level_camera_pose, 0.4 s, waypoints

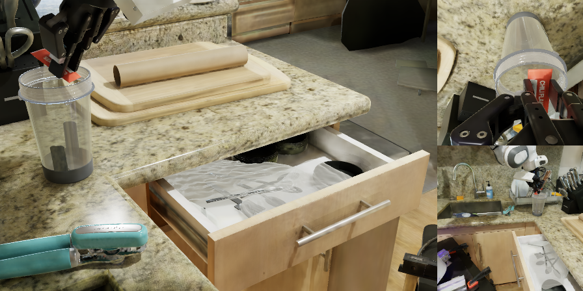R -208 241 704, -44 88 19, -43 -2 -90, 25. Camera 590, 0 46 89, 100 0 0
R448560426456588519457498410025

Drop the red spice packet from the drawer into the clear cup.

R446566428455587521457500410037
